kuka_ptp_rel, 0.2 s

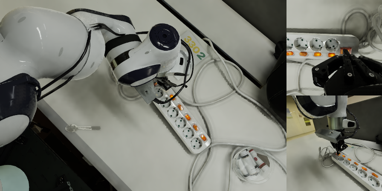R joints 0 33 -9 -120 15 152 -12, 567 -91 63, 0 3 -100, 16 99 3, 0. Camera 311 -277 1039, 19 18 -97, 69 -73 0

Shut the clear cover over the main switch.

PTP_REL {A1 0.05, A2 -0.07, A3 -0.04, A4 -0.03, A5 -0.03, A6 -0.01, A7 0.03}
GRIP(0.0)
